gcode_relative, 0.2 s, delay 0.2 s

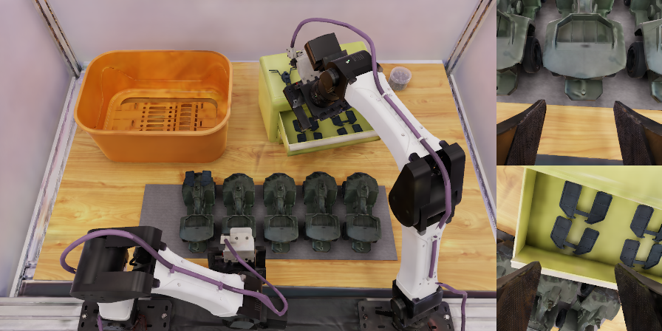R 414 -124 184, 41 17 -90, 46 -89 4, 72. L 124 60 62, 91 4 -41, 4 -100 -1, 66. Camera -183 21 969, 51 2 -86, 1 -100 -1

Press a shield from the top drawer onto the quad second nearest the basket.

T1 G91 G1 X0.6 Y0.2 Z-5.8 A0.2 B0.4 C-1.9 S72.4
T2 G91 G1 X0.0 Y0.0 Z0.0 A0.0 B0.0 C0.0 S67.0
